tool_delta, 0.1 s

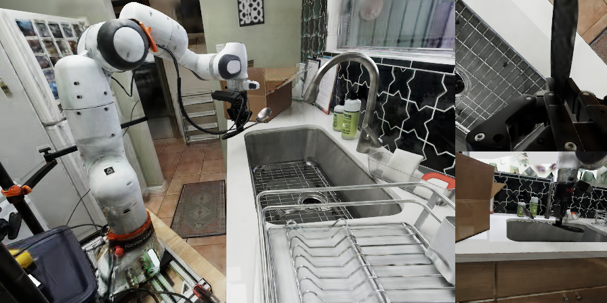R 12 352 946, -5 100 -3, -69 -2 72, 16. Camera 707, -5 44 90, 99 12 0

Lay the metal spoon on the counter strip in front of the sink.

R521504502504501470484
